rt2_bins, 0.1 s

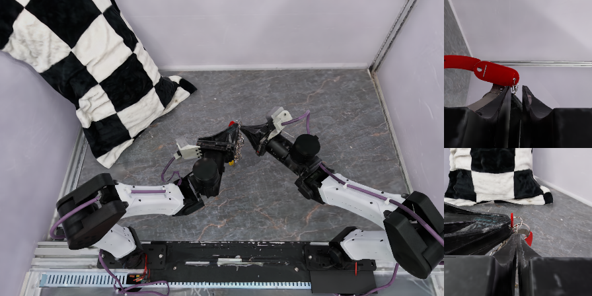R 303 -29 244, 66 74 8, 75 -66 -2, 1. L 302 5 243, 99 -15 3, -2 5 100, 12. Camera -164 9 963, 49 3 -87, 1 -100 -3

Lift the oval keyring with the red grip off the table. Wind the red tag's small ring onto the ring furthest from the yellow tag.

0 128 128 128 128 128 129 255 128 128 128 128 128 128 224
